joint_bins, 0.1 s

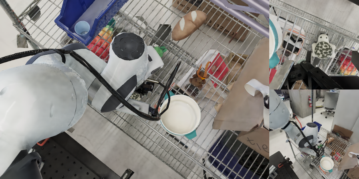R joints 6 31 -2 -124 2 154 -24, 555 37 78, -1 0 -100, -45 89 1, 74. Camera 352 -157 1075, 21 18 -96, 65 -76 0

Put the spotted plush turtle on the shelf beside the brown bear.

128 128 128 128 128 128 128 213
